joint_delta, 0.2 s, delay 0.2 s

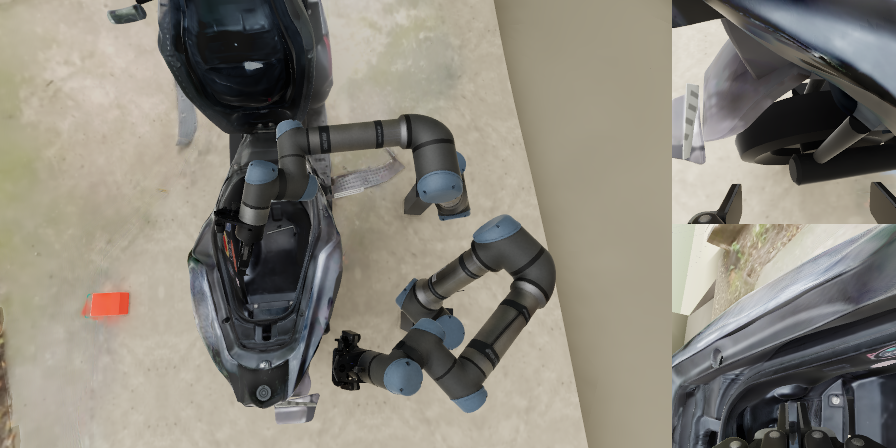R joints 100 -68 67 -121 -42 21, 664 153 964, 22 79 -57, 16 -60 -78, 9. L joints -43 -54 -110 -85 70 41, 378 375 919, 48 2 -88, 3 -100 0, 87. Camera 391 208 2047, 1 -19 -98, -100 -7 0

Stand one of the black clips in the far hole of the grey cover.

R522575445346560347492
